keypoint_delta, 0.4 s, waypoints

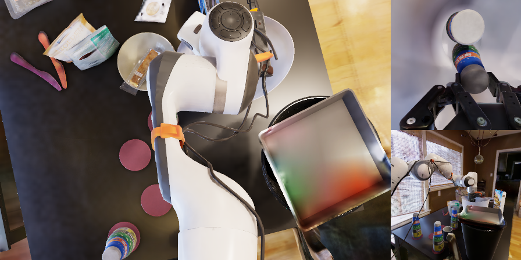R 75 947 214, 0 100 0, 14 0 -99, 41. Camera 1153, 3 100 8, 100 -3 0

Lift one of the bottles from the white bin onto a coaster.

R496356475508499478497502557
